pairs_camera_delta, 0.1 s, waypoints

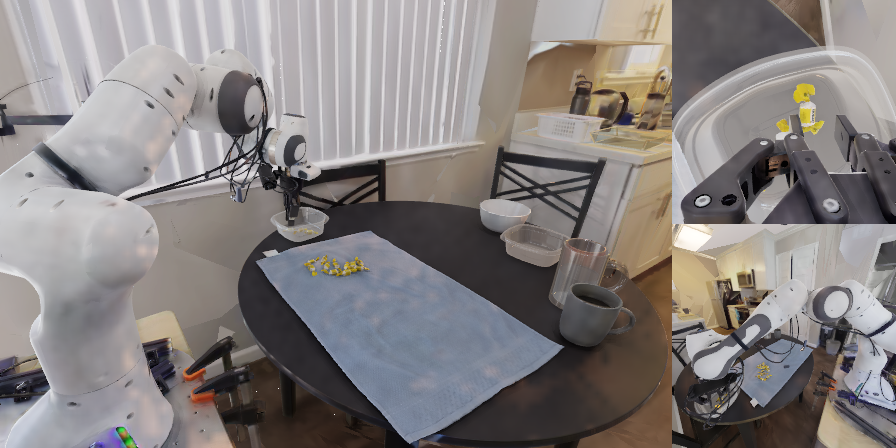R -152 -14 1223, -10 87 48, -31 -49 82, 31. Camera 528, 0 -91 -40

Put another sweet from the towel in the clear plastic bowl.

position x=+19 y=-19 z=-73 rotation rx=-0.2 ry=-16.8 rz=-9.0
